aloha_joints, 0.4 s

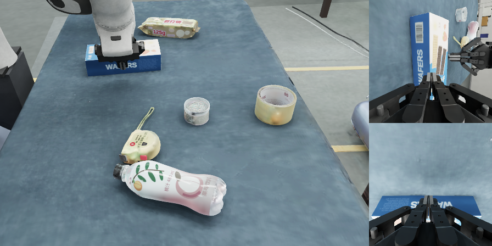R joints 27 21 12 -133 59 158 23, 409 117 58, -5 46 -89, -100 -9 1, 1. L joints 14 18 18 -139 -56 106 26, 386 299 86, 7 -83 -55, 4 -55 84, 1. Camera 524 -667 506, 5 76 -65, 100 -7 0
[0.245, 0.318, 0.310, -2.420, -0.983, 1.853, 0.448, 0.02, 0.464, 0.358, 0.215, -2.322, 1.034, 2.754, 0.397, 0.01]

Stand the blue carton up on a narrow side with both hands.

[0.253, 0.463, 0.276, -2.357, -1.056, 1.864, 0.509, 0.00, 0.464, 0.380, 0.225, -2.307, 1.071, 2.771, 0.367, 0.00]
